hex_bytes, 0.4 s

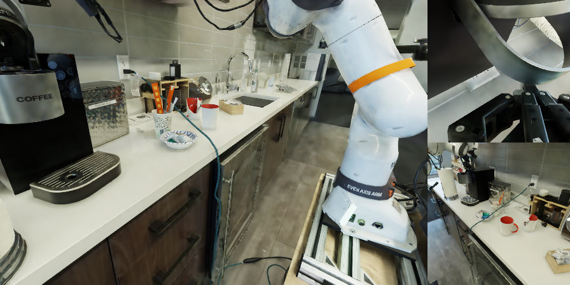R -477 -87 530, -82 53 -20, -20 -60 -78, 1. Camera 351, 2 40 92, 100 -5 0

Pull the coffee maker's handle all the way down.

B088F765496A794631FEA
